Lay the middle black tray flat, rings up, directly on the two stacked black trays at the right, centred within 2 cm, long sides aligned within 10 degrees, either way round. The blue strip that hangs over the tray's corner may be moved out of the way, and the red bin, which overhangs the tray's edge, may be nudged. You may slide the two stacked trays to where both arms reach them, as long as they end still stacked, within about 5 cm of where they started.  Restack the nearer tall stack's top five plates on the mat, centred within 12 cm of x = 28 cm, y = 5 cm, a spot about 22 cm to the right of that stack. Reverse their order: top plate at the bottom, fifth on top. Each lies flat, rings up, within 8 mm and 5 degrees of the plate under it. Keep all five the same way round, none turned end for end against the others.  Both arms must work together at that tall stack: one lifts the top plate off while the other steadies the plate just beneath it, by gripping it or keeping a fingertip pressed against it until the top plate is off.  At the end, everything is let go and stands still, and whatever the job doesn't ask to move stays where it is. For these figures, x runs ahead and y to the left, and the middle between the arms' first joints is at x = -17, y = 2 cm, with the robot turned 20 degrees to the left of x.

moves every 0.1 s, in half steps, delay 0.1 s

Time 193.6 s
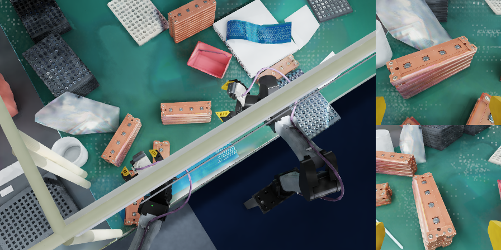C572 R525789366409536521523500597092 L454798314447542573581501559092

R514450491503496504500 L487484486497492505500
R514452491504498505500 L487486486497492505500
R509458491504496505500 L487486486499492506500
R507462490502496505500 L487486486500492504500
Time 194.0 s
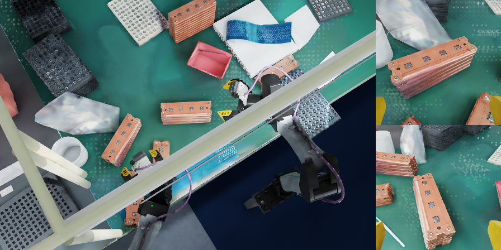C572 R527787366409535521523499597092 L454798314447543573581501558092

R505464491502496505500 L486488488500492504500
R504464493 L486490488497492505500
R504464493 L488492489498492504500
R503468495 L492494494498494504500
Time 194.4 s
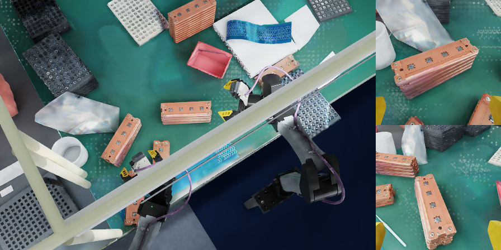C572 R527785365408535521522500598092 L453797313445542572580502560092

R502480496 L496496495
R502494496
hold
hold
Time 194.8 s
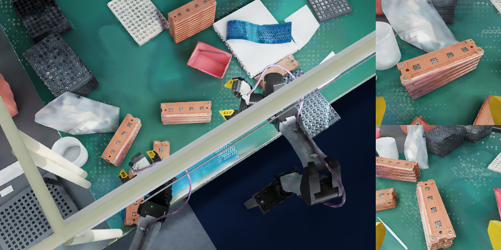C572 R527782365408533520521499598092 L453796312443542571579503562092

hold
hold
hold
hold
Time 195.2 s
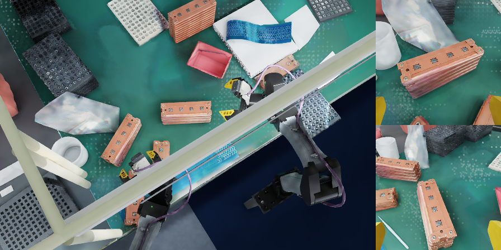C572 R527782365408533520521500598092 L453796312443542571579503562092

hold
hold
hold
hold
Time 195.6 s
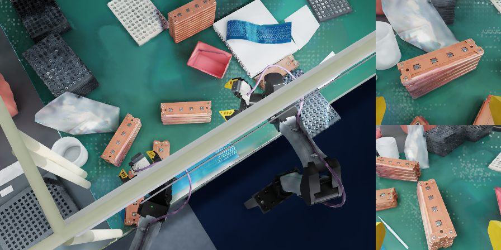C572 R527782365408533520521500598092 L453796312443542571579503562092

hold
hold
hold
hold
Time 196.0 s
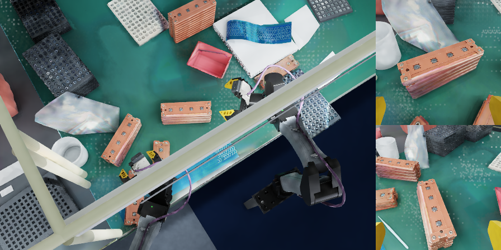C572 R527782365408533520521500598092 L453796312443542571579503562092

done
